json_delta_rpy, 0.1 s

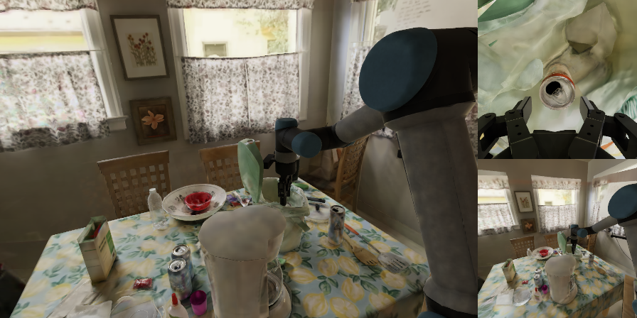R 599 -186 210, 0 1 -100, 33 -94 -1, 61. Camera 156 522 693, 64 -68 -36, -74 -67 -6

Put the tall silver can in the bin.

{"arm": {"position": {"x": -5.5, "y": -4.3, "z": 3.6}, "rotation": {"roll": -0.1, "pitch": 0.0, "yaw": -1.0}, "grip": 0.73}}
